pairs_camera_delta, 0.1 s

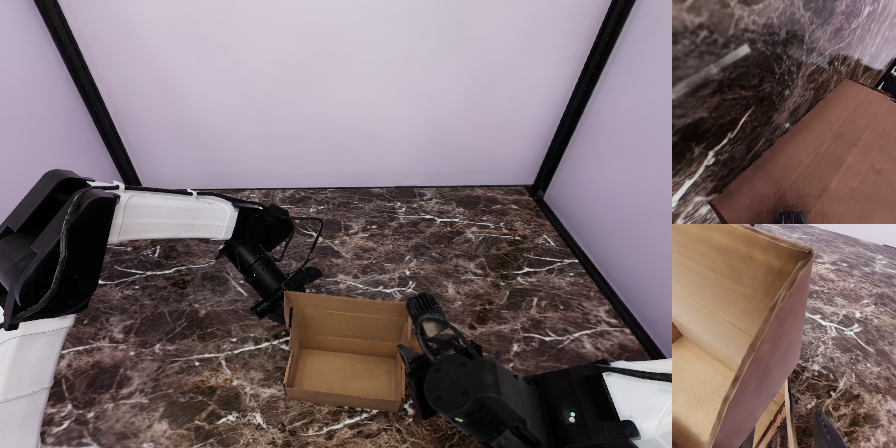R 115 182 516, -34 -17 93, 91 -33 27, 36. L -50 179 603, 63 77 3, 66 -52 -55, 0. Camera 580, -1 -76 -65

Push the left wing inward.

R: position x=-1 y=+8 z=+10 rotation rx=-0.4 ry=+0.3 rz=-1.8 grip=+1
